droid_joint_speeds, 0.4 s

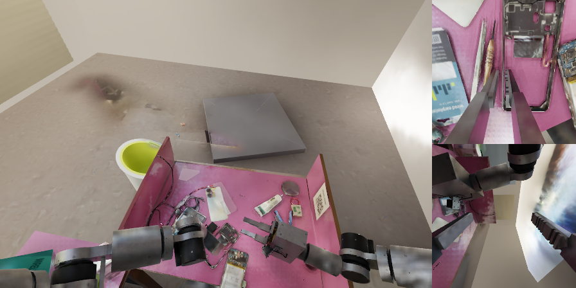R joints 121 -62 -2 77 -139 -36 -93, 318 -83 256, 41 91 0, 0 0 100, 78. L joints -105 -114 166 -43 0 58 -36, 357 35 28, 18 -17 -97, -67 -74 0, 9. Torso joints 51. Base. Camera 80 1 866, 68 1 -73, 0 -100 -1

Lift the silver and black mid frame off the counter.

[0.00, 0.01, 0.00, 0.02, 0.01, 0.01, -0.01, 0.01, 0.00, 0.00, 0.00, 0.00, 0.00, 0.00, 0.00, 0.88, 0.000, 0.000, 0.000, 0.000]
